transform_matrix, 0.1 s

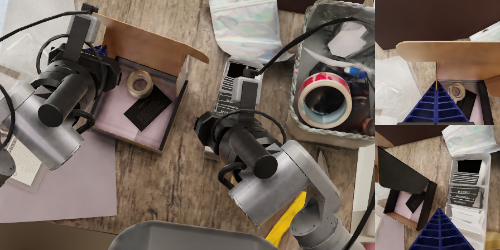R 373 -32 129, 54 34 -77, 8 -93 -35, 0. L 457 183 177, 71 -13 -70, -19 -98 -1, 2. Camera 141 -13 1136, 20 3 -98, 13 -99 0
right matrix: 0.836 0.081 0.543 0.373 -0.130 -0.932 0.339 -0.032 0.533 -0.354 -0.768 0.129; gripper: 0.000
left matrix: 0.682 -0.188 0.707 0.457 -0.139 -0.982 -0.127 0.183 0.718 -0.011 -0.696 0.177; gripper: 0.002

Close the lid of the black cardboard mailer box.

right matrix: 0.837 0.081 0.542 0.373 -0.130 -0.931 0.340 -0.032 0.532 -0.355 -0.769 0.129
left matrix: 0.527 -0.187 0.829 0.426 -0.100 -0.982 -0.158 0.188 0.844 0.001 -0.536 0.165; gripper: 0.000
